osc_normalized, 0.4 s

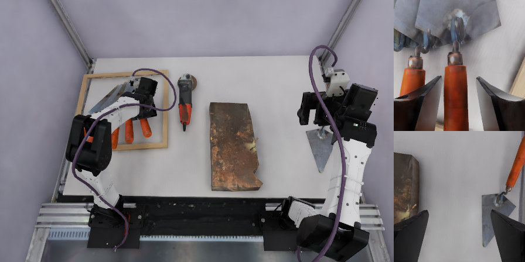R 302 -364 263, 80 9 -59, 11 -99 0, 88. L 412 254 54, 50 31 -81, 33 -93 -16, 50. Camera -142 -19 964, 46 4 -88, 2 -100 -3

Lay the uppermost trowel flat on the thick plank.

[0.000, 0.000, 0.000, 0.000, 0.000, 0.000, -1.00, -0.001, -0.001, -0.001, -0.002, -0.005, 0.011, 0.83]
